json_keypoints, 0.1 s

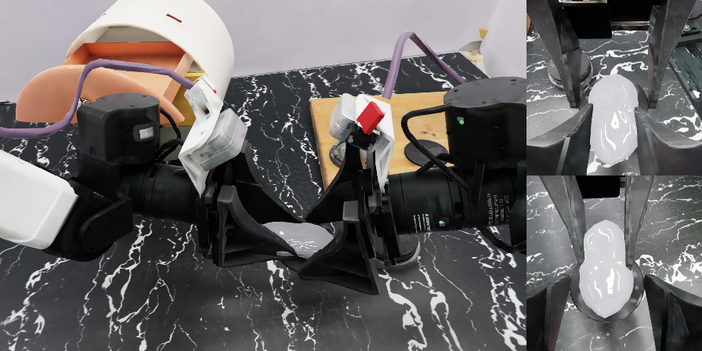R 198 -54 105, 26 92 -30, 96 -28 -4, 69. L 204 -27 110, -24 -96 -12, -97 24 1, 36. Camera -49 4 433, 73 -3 -68, -10 -99 -6
{"right": {"points": [167.0, -163.8, 140.8, 155.6, -41.1, 106.4, 240.8, -66.3, 103.2]}, "left": {"points": [233.1, 88.1, 124.6, 176.7, -20.6, 110.8, 231.3, -34.3, 110.0]}}

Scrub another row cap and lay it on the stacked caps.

{"right": {"points": [168.9, -162.8, 143.9, 164.3, -41.6, 111.2, 236.1, -62.2, 109.9]}, "left": {"points": [235.7, 55.5, 122.2, 177.8, -51.1, 108.7, 219.3, -64.6, 108.6]}}
